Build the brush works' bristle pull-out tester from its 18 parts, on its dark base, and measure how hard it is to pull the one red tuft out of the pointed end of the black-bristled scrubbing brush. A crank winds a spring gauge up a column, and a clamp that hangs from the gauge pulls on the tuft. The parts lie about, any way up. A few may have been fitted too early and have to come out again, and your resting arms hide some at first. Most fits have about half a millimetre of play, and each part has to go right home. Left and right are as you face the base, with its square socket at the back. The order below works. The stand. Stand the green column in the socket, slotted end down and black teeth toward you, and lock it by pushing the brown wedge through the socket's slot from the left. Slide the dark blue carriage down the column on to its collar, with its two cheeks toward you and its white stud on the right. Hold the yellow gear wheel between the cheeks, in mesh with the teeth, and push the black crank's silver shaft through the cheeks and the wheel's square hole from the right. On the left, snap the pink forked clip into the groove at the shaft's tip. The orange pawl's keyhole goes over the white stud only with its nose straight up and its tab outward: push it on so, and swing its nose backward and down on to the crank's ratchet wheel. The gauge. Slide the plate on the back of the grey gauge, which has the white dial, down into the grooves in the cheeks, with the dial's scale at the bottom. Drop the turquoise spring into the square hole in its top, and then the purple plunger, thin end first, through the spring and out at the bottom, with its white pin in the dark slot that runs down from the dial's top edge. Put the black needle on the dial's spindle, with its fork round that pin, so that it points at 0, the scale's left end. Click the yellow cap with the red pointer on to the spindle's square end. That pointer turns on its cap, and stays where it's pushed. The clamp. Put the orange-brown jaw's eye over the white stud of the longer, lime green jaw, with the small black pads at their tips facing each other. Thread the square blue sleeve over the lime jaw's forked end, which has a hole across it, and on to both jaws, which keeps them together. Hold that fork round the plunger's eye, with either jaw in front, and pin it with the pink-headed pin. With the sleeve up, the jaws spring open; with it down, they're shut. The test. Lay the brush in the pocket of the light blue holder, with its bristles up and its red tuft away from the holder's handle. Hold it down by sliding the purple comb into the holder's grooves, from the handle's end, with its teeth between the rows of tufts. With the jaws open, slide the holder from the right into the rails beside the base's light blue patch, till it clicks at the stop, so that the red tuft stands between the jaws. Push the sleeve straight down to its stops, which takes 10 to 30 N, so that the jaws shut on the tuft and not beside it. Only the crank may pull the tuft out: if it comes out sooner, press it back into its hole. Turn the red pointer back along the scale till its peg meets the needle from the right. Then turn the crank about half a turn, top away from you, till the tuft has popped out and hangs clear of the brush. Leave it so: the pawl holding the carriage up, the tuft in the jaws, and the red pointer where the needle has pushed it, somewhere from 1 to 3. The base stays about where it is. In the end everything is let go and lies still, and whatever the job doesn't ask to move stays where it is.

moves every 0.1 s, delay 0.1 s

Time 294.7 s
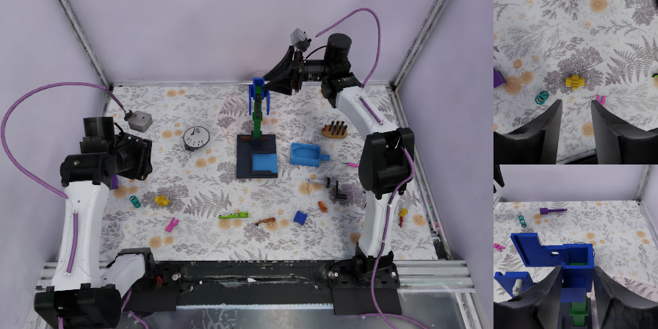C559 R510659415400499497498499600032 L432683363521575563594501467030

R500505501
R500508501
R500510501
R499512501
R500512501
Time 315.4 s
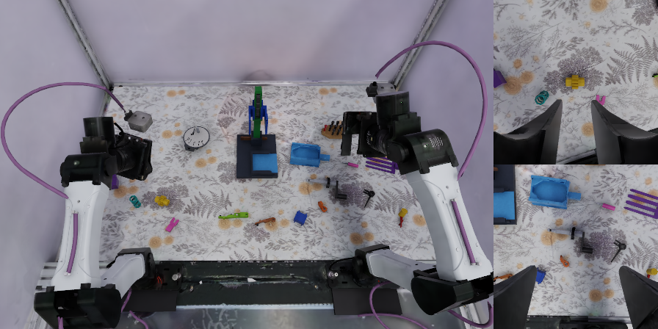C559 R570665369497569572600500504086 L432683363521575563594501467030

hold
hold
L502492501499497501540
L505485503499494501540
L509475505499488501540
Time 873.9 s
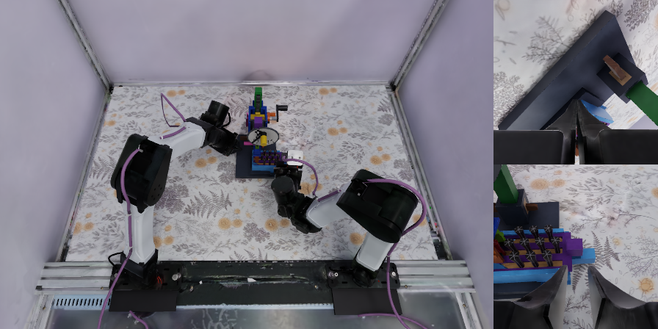C559 R530717384506515599600497495023 L491729405529586542552449568000

hold
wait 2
L499488498500501499500
L497476496501503498500
L496459492504509495500
L494443489507514492500
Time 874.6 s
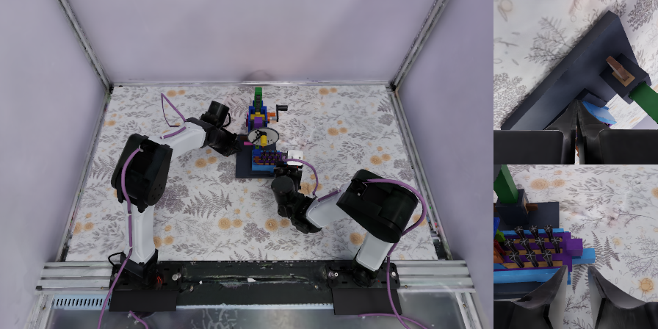C559 R530717384506515599600497495023 L491729405529587541554450568000

L495434489512518489500
L495435489515521487500
L498449487515523488500
L500460488515524489500
L502465490517524489500
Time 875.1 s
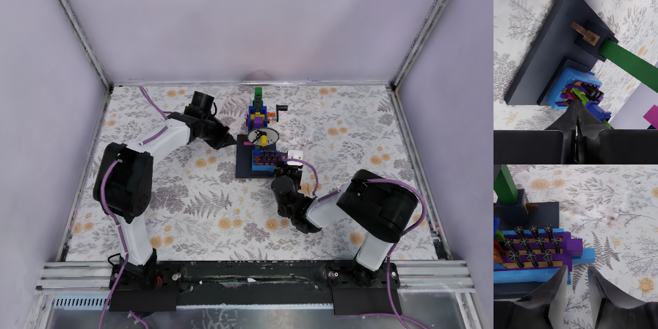C559 R530717384506515599600497495023 L488714403545578544560438550000

L502463492520524489500
L503460494522523488500
L503459496524523488500
L503461497525522489540
L502464496526522489540
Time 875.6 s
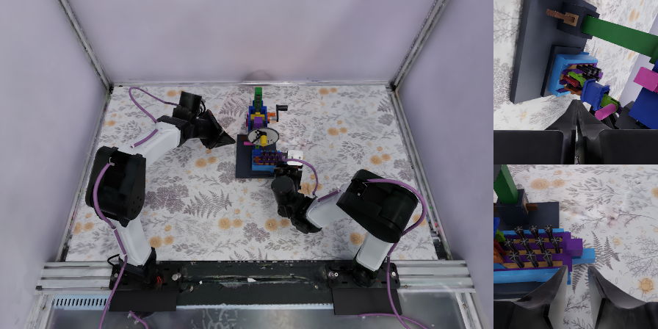C559 R530717384506515599600497495023 L487709401561566543563426524004

L502466497527522490540
L501466498528522490514
L501467499529521491510
L501469499530520491500
L501472498530520492500
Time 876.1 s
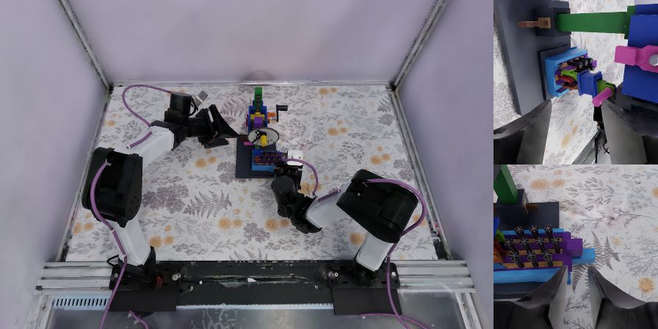C559 R530717384506515599600497495023 L487706402575551542560420492052

L501474498530520492500
L500476499530520493500
L500481500530519493500
L499487499530518494500
L499494499529518494500
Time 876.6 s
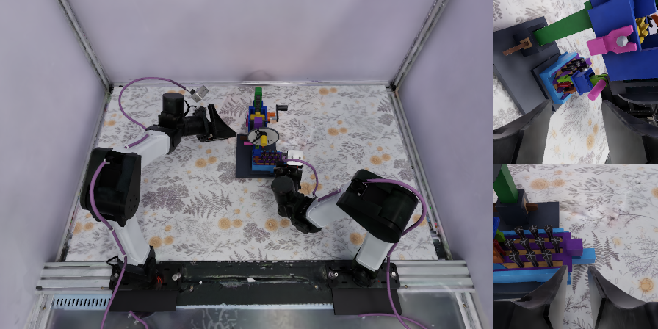C559 R530717384506515599600497495023 L487701404585535541551425457052

L499498499528518495500
L499499499528518496500
L499499498529517496500
L500500496529517496500
L500502495529517496500
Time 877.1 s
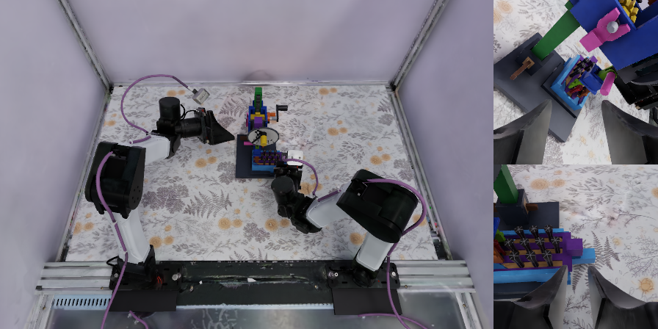C559 R530717384506515599600497495023 L487704405592521534540441430052

L500503494529516496500
L500505493529516497500
L501505491530516497500
L503506490530516497500
L505508489529516497500
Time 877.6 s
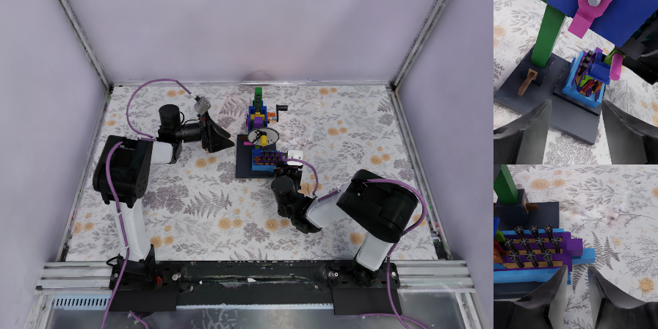C559 R530717384506515599600497495023 L488708404597511524526464410052

L511509485528517496500
L517510482527518496500
L522506479522517497500
L525501479517515497500
L524496480513512498500
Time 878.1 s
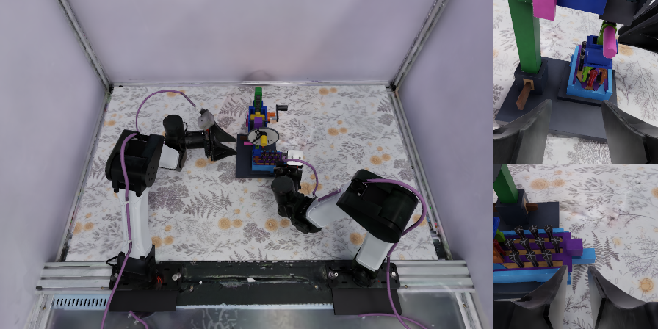C559 R530717384506515599600497495023 L492713401599503510511490401052

L517496485509509498500
L513497491505506499500
L511499494502504500500
L512499495501503500500
L513499496500503500500
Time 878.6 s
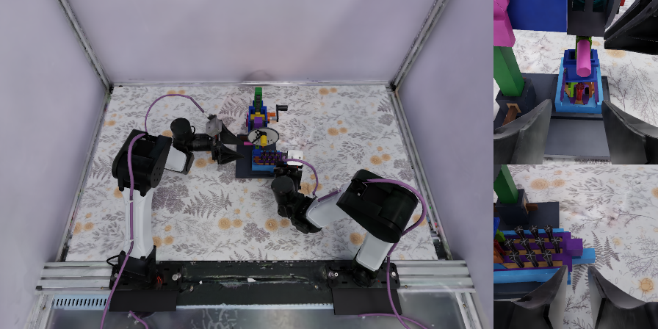C559 R530717384506515599600497495023 L498713397600501503503500400052

L511499497
L510498500
L511497502
L509496503
L508497502
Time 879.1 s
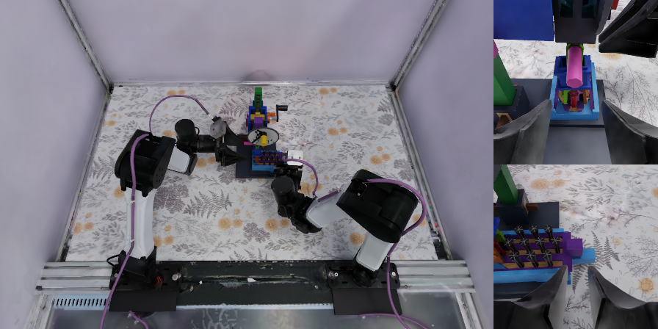C559 R530717384506515599600497495023 L501713396600501501501500400052

L505498502
L504499502
L504499502
L504499502
L503499502
L502499501
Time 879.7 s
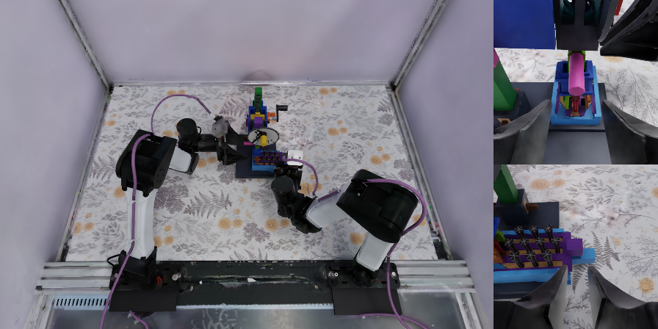C559 R530717384506515599600497495023 L503712396600501500500501400052

hold
hold
hold
hold
hold
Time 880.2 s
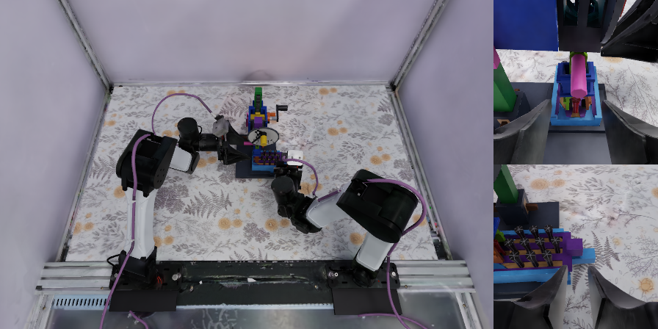C559 R530717384506515599600497495023 L503713396600501500500499400052

L505499499
L511499499501501500500
L510499499
L510499500
L508501501
L508502502
L509502501
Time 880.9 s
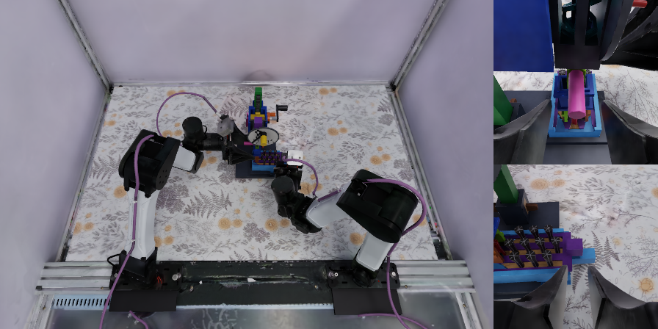C559 R530717384506515599600497495023 L507712396600501499499500400052

L509501501
L508501501
L506500501
L505500501
L502501501
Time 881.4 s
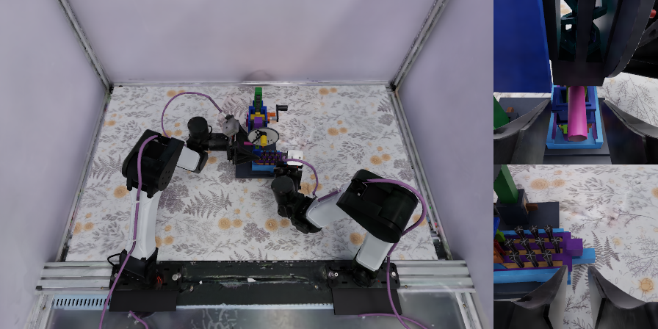C559 R530717384506515599600497495023 L510712396600501499499499400052

hold
hold
hold
hold
hold
hold
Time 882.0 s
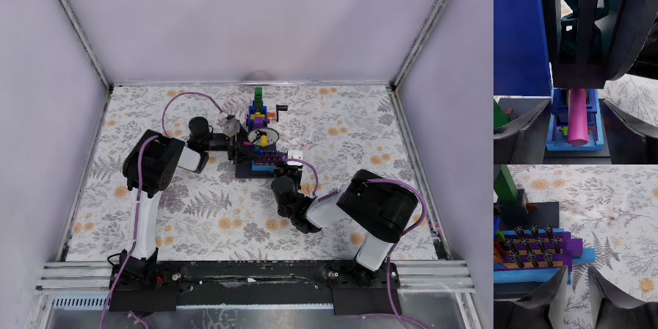C559 R530717384506515599600497495023 L511712396600501499499499400052

hold
hold
L500499500500500499473
L500500500500500499473
L500499500500500499480
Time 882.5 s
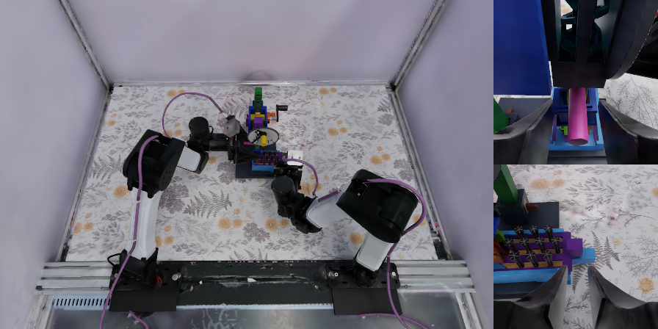C559 R530717384506515599600497495023 L511713396600501499499500400040

L500498500501500499489
L500497500500500500489
L500498500500500500490
L500498500
L500498500
L500498500
L500498500
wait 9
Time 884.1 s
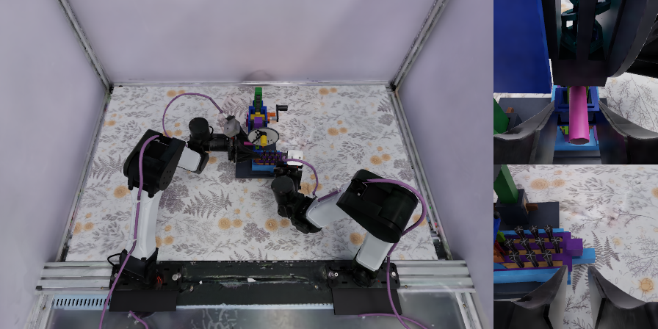C559 R530717384506515599600497495023 L511713396600501499499500400036

hold
hold
hold
hold
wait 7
L500502500
